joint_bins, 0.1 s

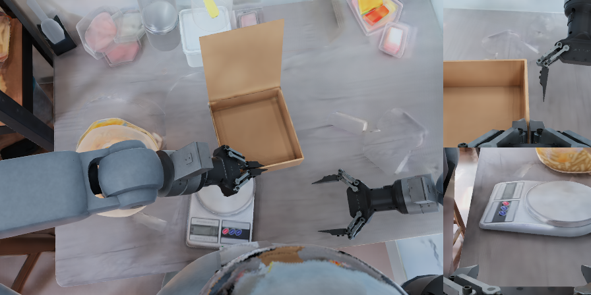R joints -155 13 78 120 32 20 -42, 182 -191 77, 7 82 -56, 100 -8 1, 103. L joints 149 35 -100 -136 -74 27 2, 263 -77 189, 7 -76 -64, -100 -8 -1, 3. Camera 107 31 929, 28 -4 -96, -14 -99 0

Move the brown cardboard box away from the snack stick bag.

137 140 115 126 124 133 122 255 130 147 134 137 127 122 120 0
